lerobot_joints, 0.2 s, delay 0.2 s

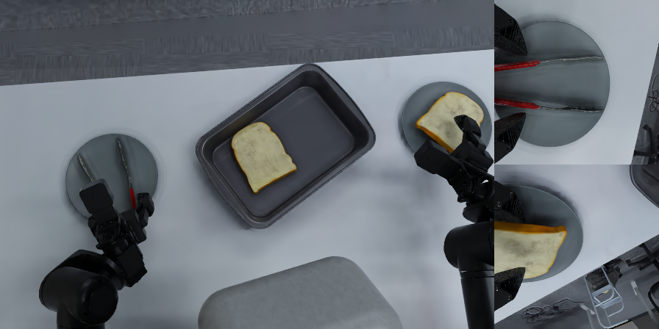R joints 13 -25 -5 -107 44 24 39, 472 -414 48, 72 -7 -69, 58 -49 65, 59. L joints 26 14 8 -131 57 55 51, 332 305 27, 54 22 -82, 37 -93 0, 76. Camera 156 35 1123, 23 -1 -97, -3 -100 0
{"right_j1.pos": 12.6, "right_j2.pos": -24.5, "right_j3.pos": -5.5, "right_j4.pos": -107.5, "right_j5.pos": 44.1, "right_j6.pos": 24.5, "right_j7.pos": 38.8, "right_grip.pos": 64, "left_j1.pos": 26.2, "left_j2.pos": 14.3, "left_j3.pos": 8.1, "left_j4.pos": -130.9, "left_j5.pos": 57.2, "left_j6.pos": 55.3, "left_j7.pos": 51.0, "left_grip.pos": 83}

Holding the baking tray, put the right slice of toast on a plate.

{"right_j1.pos": 16.6, "right_j2.pos": -23.7, "right_j3.pos": -5.6, "right_j4.pos": -115.6, "right_j5.pos": 45.3, "right_j6.pos": 29.0, "right_j7.pos": 43.8, "right_grip.pos": 76, "left_j1.pos": 26.4, "left_j2.pos": 17.9, "left_j3.pos": 6.3, "left_j4.pos": -130.1, "left_j5.pos": 60.9, "left_j6.pos": 51.8, "left_j7.pos": 53.7, "left_grip.pos": 84}
